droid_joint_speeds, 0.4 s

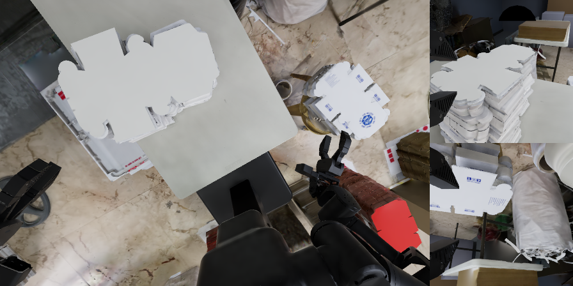R joints 85 -24 -5 -136 15 42 -43, 48 -516 6, 53 -71 -46, 25 -39 89, 75. L joints -92 71 -74 -79 16 -55 -57, 492 237 383, 36 -77 -52, -21 48 -85, 46. Camera 435 -162 781, -21 12 -97, -51 -86 0

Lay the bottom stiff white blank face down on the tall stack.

[0.00, 0.00, 0.00, 0.00, 0.00, 0.00, 0.00, 0.30, -0.12, 0.01, 0.06, 0.09, 0.28, -0.01, -0.21, 0.30]
